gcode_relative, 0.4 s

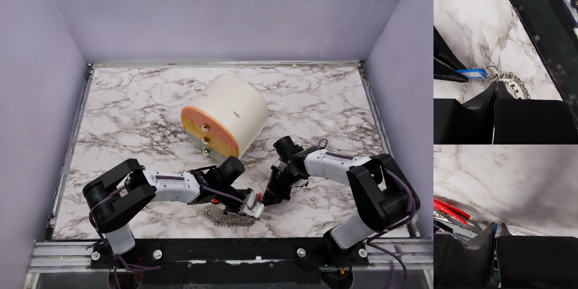R 160 -112 18, -10 45 -89, -43 -82 -37, 4. L 113 -70 41, -32 -76 -56, -88 45 -11, 3. Camera -164 38 965, 49 0 -87, -1 -100 0

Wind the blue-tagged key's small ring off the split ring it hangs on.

T1 G91 G1 X0.3 Y1.1 Z-0.2 A0.0 B0.0 C0.0 S0.8
T2 G91 G1 X0.4 Y1.4 Z0.1 A-4.2 B2.0 C-0.4 S0.0
